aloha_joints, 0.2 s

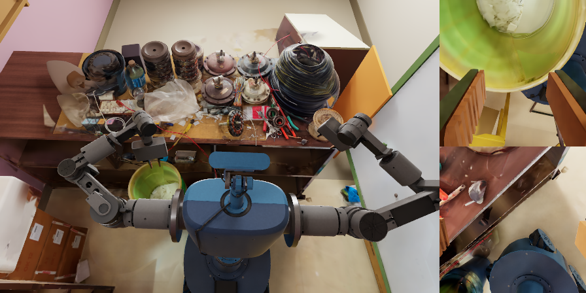R joints 32 23 -114 -86 -92 -90, 385 -409 143, 28 2 -96, -65 -74 -20, 68. L joints -18 37 -105 -108 102 -69, 287 359 36, -26 -3 -97, 27 -96 -4, 32. Camera -191 41 1131, 47 2 -88, 4 -100 0
[-0.309, 0.638, -1.828, -1.880, 1.776, -1.205, 0.46, 0.550, 0.402, -1.990, -1.506, -1.610, -1.569, 1.00]

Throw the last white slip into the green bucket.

[-0.309, 0.638, -1.828, -1.880, 1.776, -1.205, 0.44, 0.550, 0.402, -1.990, -1.506, -1.610, -1.569, 1.00]
